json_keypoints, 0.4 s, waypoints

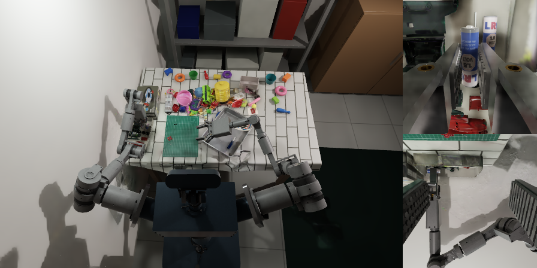R 424 10 163, -1 90 -43, -100 0 1, 66. L 555 370 54, 1 0 -100, -10 -99 0, 12. Camera -200 -37 1321, 47 2 -88, 0 -100 -2
{"right": {"points": [424.7, -98.5, 214.3, 467.0, 10.2, 162.9, 381.0, 10.0, 163.4]}, "left": {"points": [553.2, 370.0, 173.5, 553.2, 353.7, 53.5, 556.5, 385.9, 53.5]}}

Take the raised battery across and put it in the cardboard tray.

{"right": {"points": [425.1, -98.5, 213.8, 467.7, 10.2, 162.1, 380.5, 9.8, 163.1]}, "left": {"points": [555.6, 371.5, 154.0, 556.6, 359.2, 33.9, 559.0, 385.7, 34.2]}}
